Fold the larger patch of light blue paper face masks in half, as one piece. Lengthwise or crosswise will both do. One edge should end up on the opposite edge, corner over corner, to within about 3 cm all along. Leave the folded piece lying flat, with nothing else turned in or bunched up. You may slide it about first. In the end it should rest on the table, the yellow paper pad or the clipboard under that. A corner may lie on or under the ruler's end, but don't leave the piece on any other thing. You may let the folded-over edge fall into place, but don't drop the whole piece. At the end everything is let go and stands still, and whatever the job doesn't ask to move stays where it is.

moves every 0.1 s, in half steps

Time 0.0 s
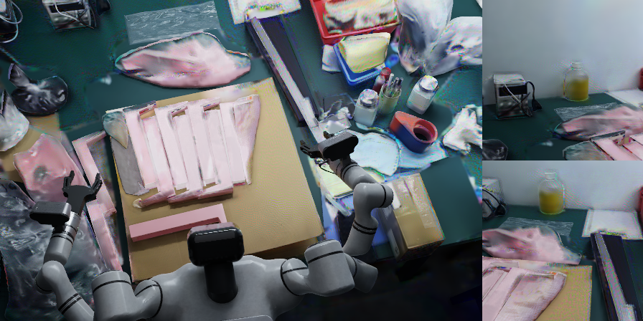C564 R549888456465555576591501541066e567878357 L390892428508528596600500492066e419881310

R515520499489510496484
R529538500477520491484
R535544499474522487490
R537542499476522485500
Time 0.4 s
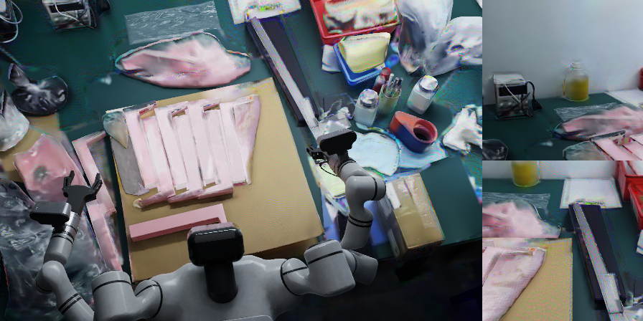C564 R555896456478568570596501528051e567877362 L390892428508528596600500492066e419881310

R537544499476522487500
R535544499474522489500e509482536
R535544499474522487500e511480539
R538542501474522485500
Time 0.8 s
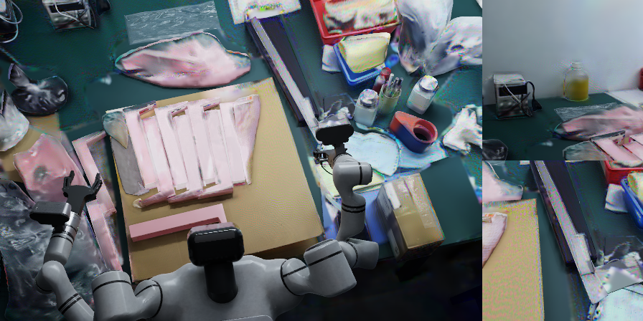C564 R562906455495581558599497512051e568874369 L390892428508528596600500492066e419881310

R537542499474522487500
R535540501476522489500
R533538500478520489500
R529532500480516490500e514472533
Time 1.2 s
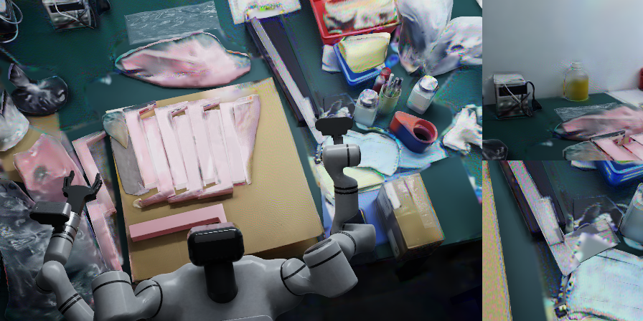C564 R569915454509590542600491498051e567870377 L390892428508528596600500492066e419881310

R522524500483514493500e521470529
R516508503493508495500
R511506504495506495500
R510512502493506496500
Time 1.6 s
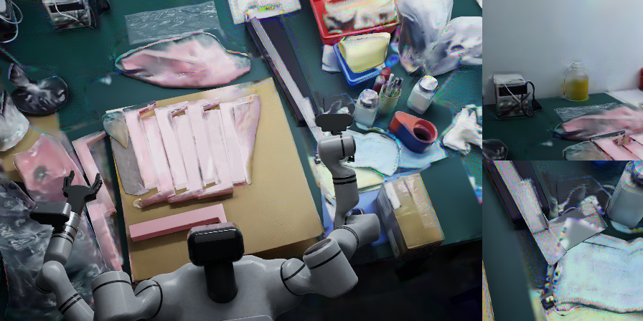C564 R572918454515593534599487492051e569866381 L390892428508528596600500492066e419881310

R512512502493506496500e517478516
R509508504495506497500e522476512
R514506503495506497500
R512508502495506497500
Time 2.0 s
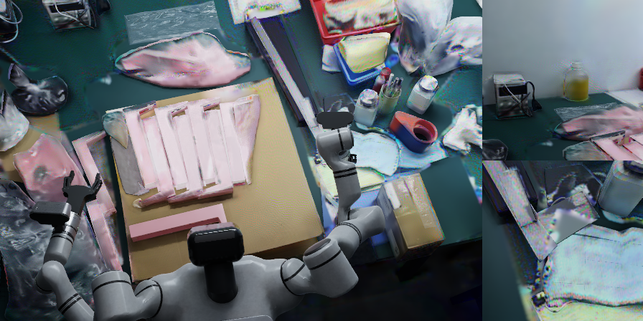C564 R574921454519594529598484488051e571863383 L390892428508528596600500492066e419881310

R508510502495504497500
R504504503
R501500504e513488505
Re514488503
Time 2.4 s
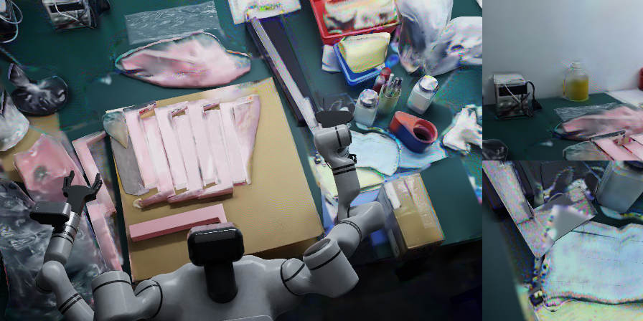C564 R574922454520594527598483487051e571862385 L390892428508528596600500492066e419881310

R504498501
hold
hold
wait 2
R489514524504502503500
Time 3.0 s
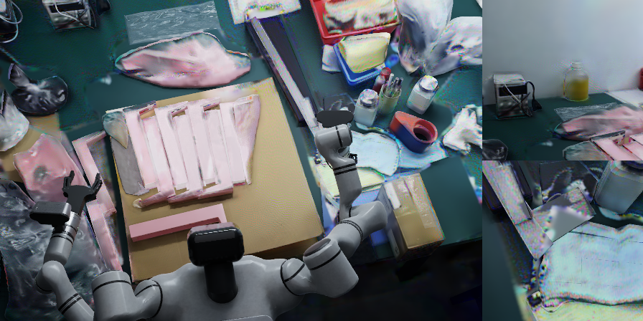C564 R575922455520594527598483487051e571861385 L390892428508528596600500492066e419881310

R478530549509502506500
R473530552509500504500
R474532550509500504500
R473538554511502506500e487496512
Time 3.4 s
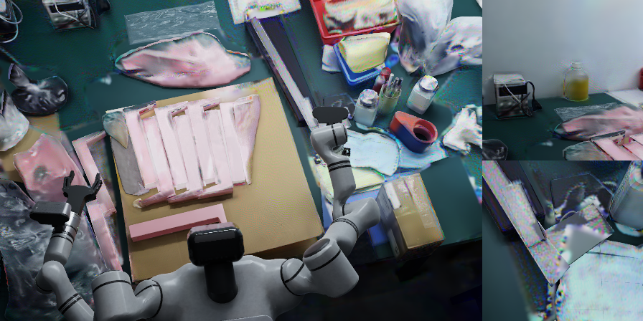C564 R570929465517593533598487485051e568861387 L390892428508528596600500492066e419881310

R477536546511502506500e492494509
R481538545511500506500
R482544548511500506500
R480546539509500506500
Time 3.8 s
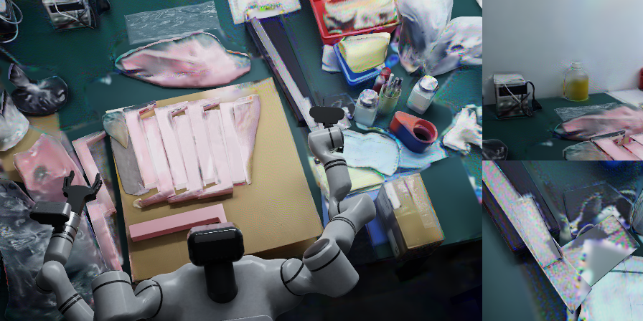C564 R567938474514591540598493483051e565861388 L390892428508528596600500492066e419881310

R484538531511502506500
R489532524511502506500
R493530517507500505500
R498524510505500503500
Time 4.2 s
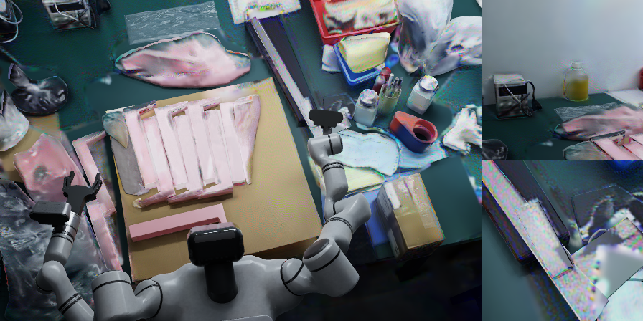C564 R565944478511589545598497482051e562862388 L390892428508528596600500492066e419881310

R496518507
R497516505e500492508
R499516504e498488512
R498508508
